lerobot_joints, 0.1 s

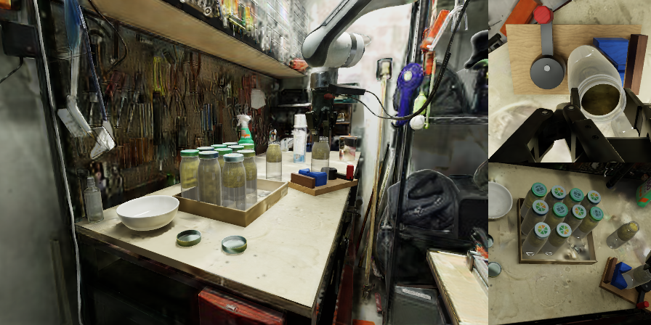R joints -16 11 -25 -107 6 118 -14, 470 -386 178, 0 0 -100, 51 86 0, 46. Camera 311 492 262, 46 -87 -19, -88 -47 -1
{"j1.pos": -16.5, "j2.pos": 10.8, "j3.pos": -24.6, "j4.pos": -107.0, "j5.pos": 5.8, "j6.pos": 118.4, "j7.pos": -13.9, "grip.pos": 52}

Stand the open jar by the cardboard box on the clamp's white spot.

{"j1.pos": -16.4, "j2.pos": 10.8, "j3.pos": -24.6, "j4.pos": -107.4, "j5.pos": 5.7, "j6.pos": 118.9, "j7.pos": -13.8, "grip.pos": 7}
